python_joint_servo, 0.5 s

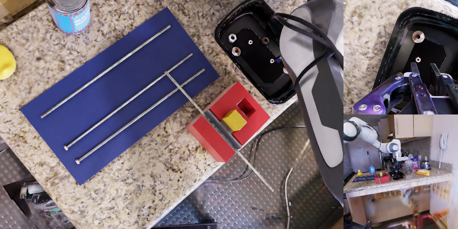R joints -15 24 0 -92 1 116 -78, 651 -170 59, -1 0 -100, -88 47 0, 22. Camera 455 200 708, 10 -19 -98, -2 -98 19
arm.servo_j([-0.259, 0.421, 0.003, -1.607, 0.018, 2.025, -1.355])
arm.gripper.move(0.022)

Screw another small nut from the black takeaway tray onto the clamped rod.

arm.servo_j([-0.256, 0.428, -0.001, -1.596, 0.024, 2.016, -1.361])
